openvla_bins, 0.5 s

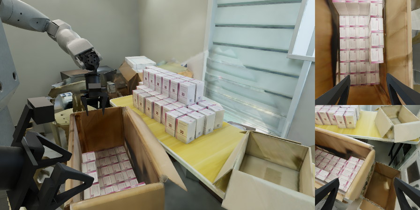R -145 111 336, 61 25 75, 69 30 -66, 89. L -251 30 780, 10 99 -5, -93 7 -36, 57. Camera 457, 0 -91 -40

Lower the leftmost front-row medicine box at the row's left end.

128 128 128 128 128 128 252 130 127 128 128 128 128 162
